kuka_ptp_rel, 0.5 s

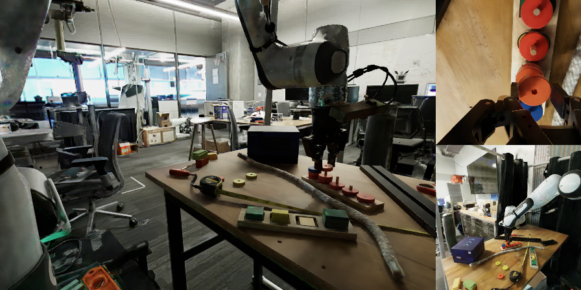R joints -13 29 11 -105 -7 140 -69, 679 -28 66, 13 -1 -99, -93 34 -12, 36. Camera 62 -300 259, 63 75 -21, 76 -65 -2

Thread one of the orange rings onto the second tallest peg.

PTP_REL {A1 0.01, A2 0.11, A3 0.00, A4 -0.14, A5 -0.08, A6 0.26, A7 0.08}
GRIP(0.0)
